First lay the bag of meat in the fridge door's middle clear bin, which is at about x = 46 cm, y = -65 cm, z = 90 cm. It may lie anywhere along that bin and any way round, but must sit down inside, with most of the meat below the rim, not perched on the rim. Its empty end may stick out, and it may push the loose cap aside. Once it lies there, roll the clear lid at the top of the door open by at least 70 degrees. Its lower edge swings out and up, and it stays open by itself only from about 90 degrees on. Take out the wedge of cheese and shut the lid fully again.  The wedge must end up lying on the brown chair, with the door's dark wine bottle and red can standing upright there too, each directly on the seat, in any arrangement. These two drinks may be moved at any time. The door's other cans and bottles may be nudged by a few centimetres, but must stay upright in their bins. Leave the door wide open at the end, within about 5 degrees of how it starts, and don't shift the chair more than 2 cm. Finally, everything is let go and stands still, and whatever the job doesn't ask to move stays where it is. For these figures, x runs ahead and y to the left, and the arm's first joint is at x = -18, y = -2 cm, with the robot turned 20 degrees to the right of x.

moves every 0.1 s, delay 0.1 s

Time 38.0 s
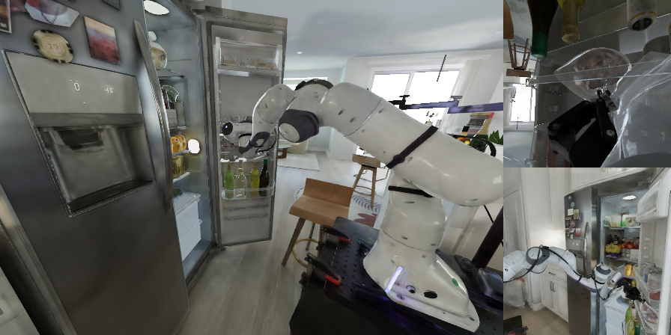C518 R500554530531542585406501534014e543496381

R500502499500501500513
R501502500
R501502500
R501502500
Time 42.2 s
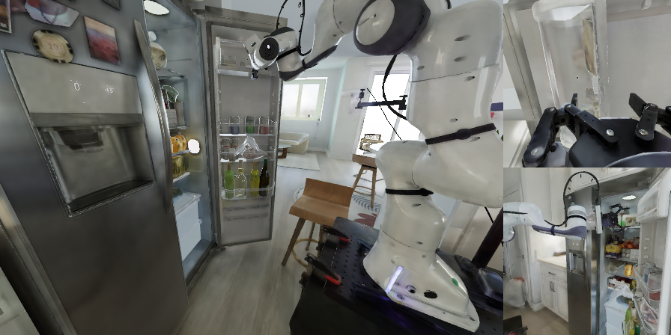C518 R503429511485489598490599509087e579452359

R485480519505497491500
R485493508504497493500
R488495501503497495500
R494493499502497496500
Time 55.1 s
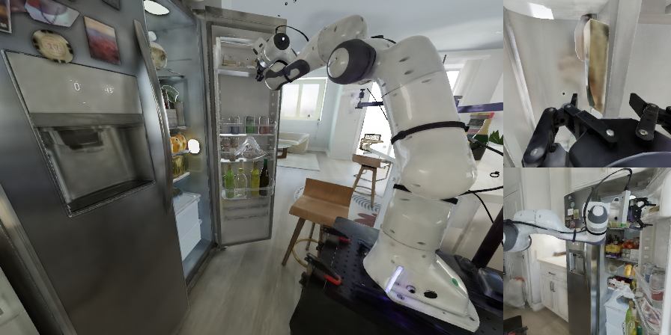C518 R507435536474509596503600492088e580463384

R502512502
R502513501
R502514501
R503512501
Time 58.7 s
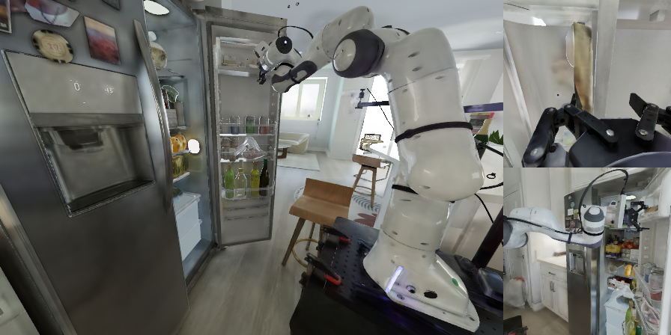C518 R509438532474509596502600491088e582459379

R496469499
R497472500
R497477501
R501481499
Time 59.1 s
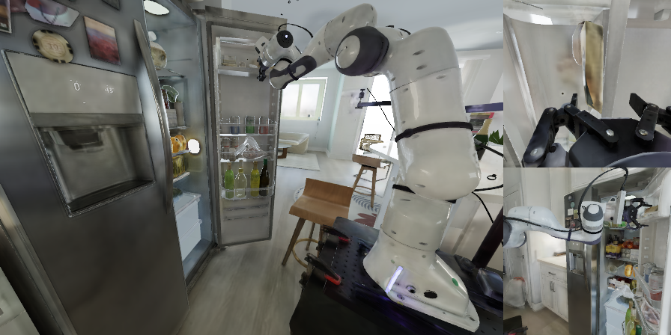C518 R509434531474510596503599490088e583458378

R505483495
R508483493
R509484491
R509486490
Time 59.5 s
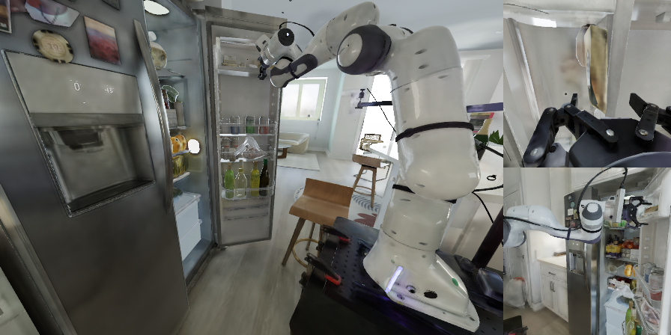C518 R511433530474510596502599490088e584457378

R505488491
R504489491
R503489490
R504488490
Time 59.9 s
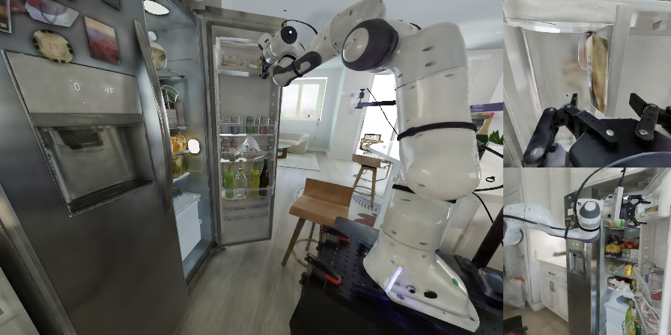C518 R514432529475511596503599490088e586456375

R504487490
R502487492
R500488494
R498488495
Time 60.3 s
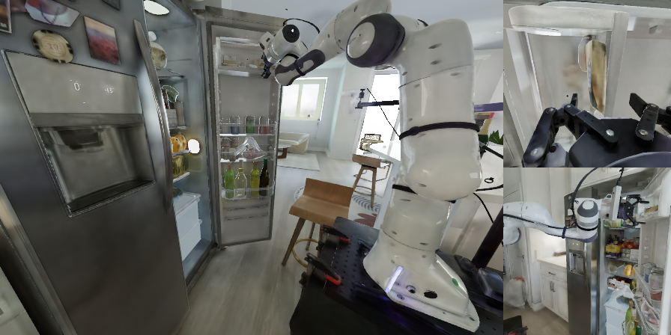C518 R515432527475511596504599490088e587454374

R497488496
R497488496
R497487497503499500500
R497488497
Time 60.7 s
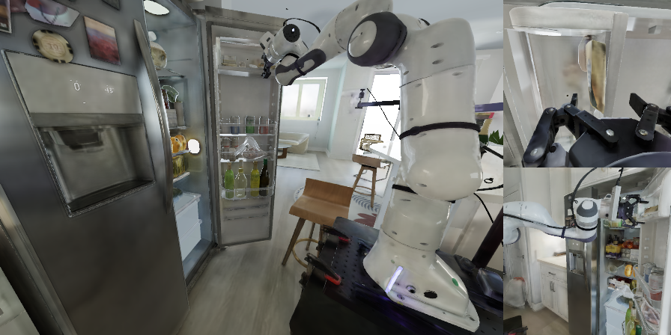C518 R515431526474510596504599490088e588454373

R498491499
R498494501
R499496502
R499497502
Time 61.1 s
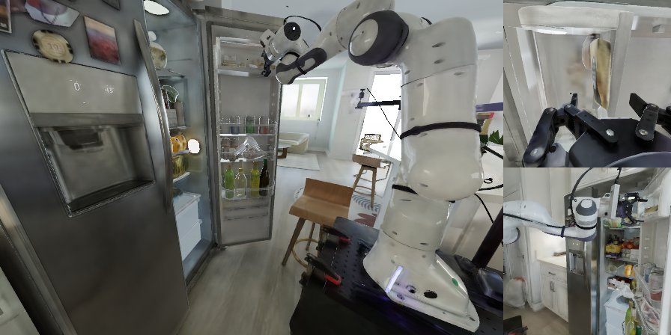C518 R515430525474509596503600491088e588454373

R499498502
R498499502
R498500502
R498500503
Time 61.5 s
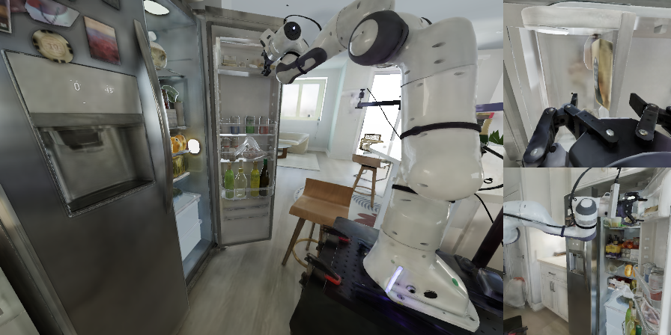C518 R515429525474509596504600492088e588454373

R499500503
R499501503
R499501502
hold
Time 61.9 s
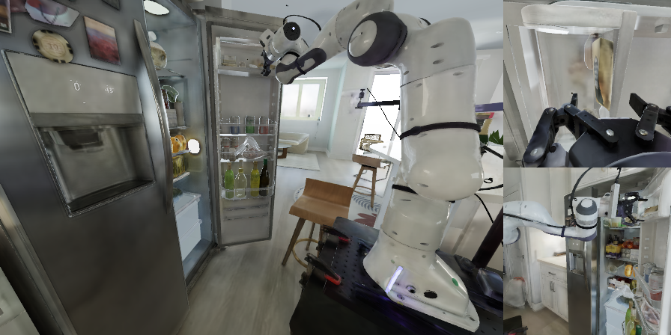C518 R514429526474509596504600492088e588454373

hold
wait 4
R495503506
R490506513500501500500
R485509519
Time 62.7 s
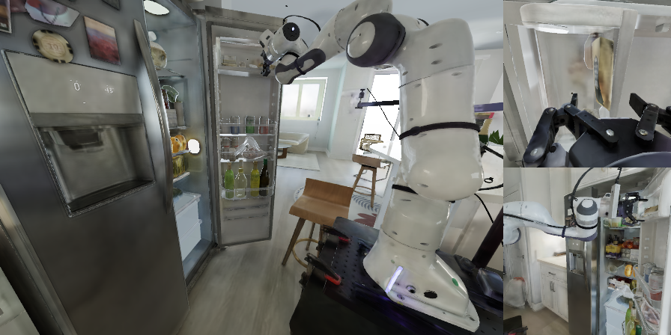C518 R514429527474508596504600492088e586455375

R484510523
R487508519
R492504514
R497500508
